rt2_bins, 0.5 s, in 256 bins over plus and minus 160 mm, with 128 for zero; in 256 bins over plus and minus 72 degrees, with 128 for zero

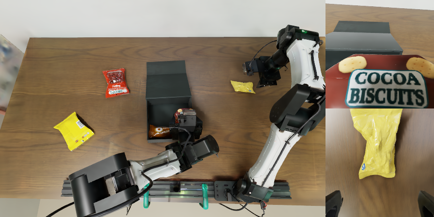R 458 -363 96, 1 8 -100, 100 4 1, 77. L 275 -34 121, 92 1 -40, 3 -100 4, 72. Camera 68 38 792, 33 2 -94, 1 -100 -2

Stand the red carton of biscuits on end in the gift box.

0 128 128 128 128 128 128 43 128 128 128 128 128 128 68
